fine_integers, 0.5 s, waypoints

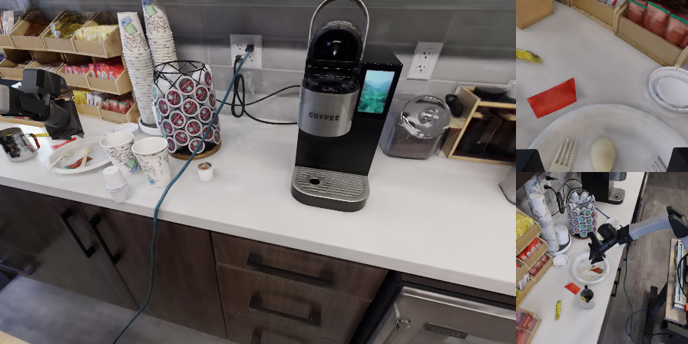R 563 172 81, 65 54 -54, 66 -75 4, 29. Camera 70 -580 453, 77 24 -59, 30 -95 0
56313,17221,8137,-23507,-9194,-13027,2945

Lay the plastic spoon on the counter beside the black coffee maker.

56915,17815,1612,-23921,-8858,-11983,2900
